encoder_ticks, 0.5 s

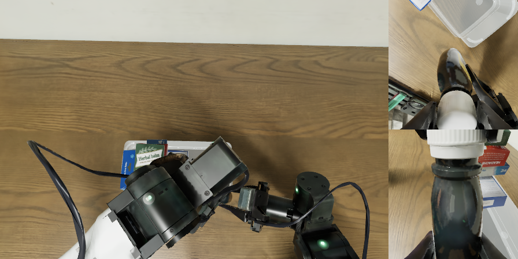R joints 11 58 24 -3 -60 -44, 213 -64 170, 24 92 -31, 97 -20 14, 32. L joints -51 92 97 -76 6 -103, 210 -26 244, 12 -30 -95, 77 -57 28, 30. Camera 160 4 765, 34 1 -94, 3 -100 0
2169,2706,2318,2012,1366,1548,32,1467,3094,3152,1178,2116,876,30

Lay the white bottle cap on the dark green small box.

2173,2708,2317,2014,1364,1547,25,1476,3100,3200,1125,2143,755,23
